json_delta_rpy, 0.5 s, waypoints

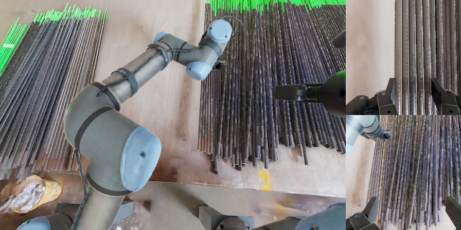R 379 -355 428, 49 3 -87, 2 -100 -2, 88. L 709 -207 59, 23 0 -97, -3 -100 0, 48. Camera 163 -100 796, 38 5 -93, 6 -100 -3

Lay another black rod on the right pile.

{"left": {"position": {"x": -45.5, "y": -104.6, "z": -11.3}, "rotation": {"roll": 0.1, "pitch": -0.6, "yaw": -1.1}, "grip": 0.10}}
